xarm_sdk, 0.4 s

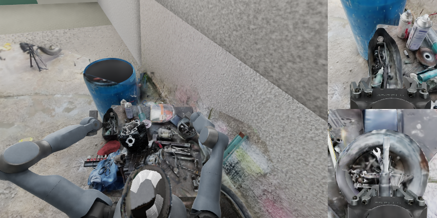R 719 -238 50, 31 0 -95, 73 -64 24, 27. L 571 428 222, 57 10 -82, 18 -98 1, 74. Camera -77 -37 1197, 66 3 -75, 9 -100 3
right.set_servo_cartesian([718.9, -238.4, 49.9, 166.1, -11.3, 51.6])
right.set_gripper_position(222)
left.set_servo_cartesian([570.9, 428.0, 222.3, 179.5, -35.2, 10.7])
left.set_gripper_position(609)

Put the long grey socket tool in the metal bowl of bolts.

right.set_servo_cartesian([720.0, -237.9, 51.0, 166.0, -11.4, 51.7])
right.set_gripper_position(330)
left.set_servo_cartesian([571.1, 428.0, 222.4, 179.4, -35.3, 10.7])
left.set_gripper_position(619)
